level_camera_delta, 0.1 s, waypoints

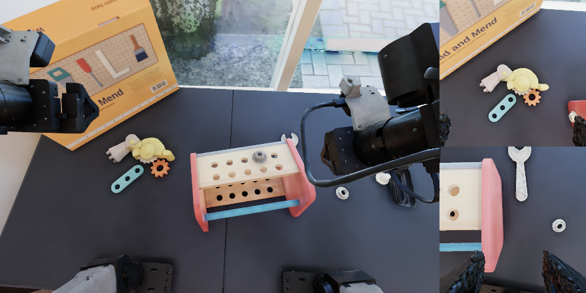R 202 372 138, -5 97 22, 99 2 13, 46. L -261 300 195, 4 87 48, 100 -1 -5, 94. Camera 614, -2 92 39, 100 3 0

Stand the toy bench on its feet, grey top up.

R486517478492503497499
